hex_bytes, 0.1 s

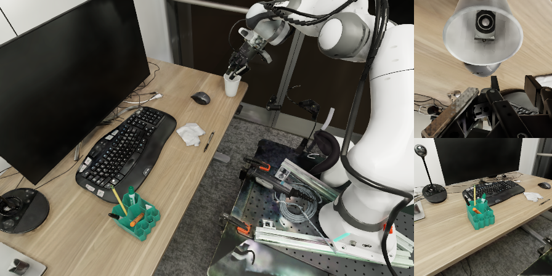R 111 684 966, -55 81 -18, 34 2 -94, 38. Camera 831, 0 77 64, 100 0 0

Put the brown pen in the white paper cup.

7CF83C82D7DD7F77CE92C
